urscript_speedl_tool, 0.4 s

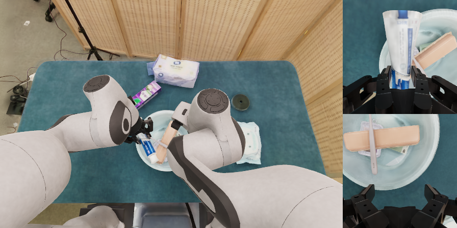R 89 703 179, -1 100 0, 51 1 86, 85. L -107 719 181, 23 96 -18, 87 -12 48, 34. Camera 859, 0 93 36, 100 0 0

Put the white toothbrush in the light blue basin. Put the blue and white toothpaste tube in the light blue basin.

speedl(in_tool([-0.087, 0.050, -0.016, -0.03, 0.00, 0.01]), a=5) # right
rq_move(0) # right
speedl(in_tool([-0.036, 0.122, 0.043, 0.02, 0.02, -0.10]), a=5) # left
rq_move(254) # left
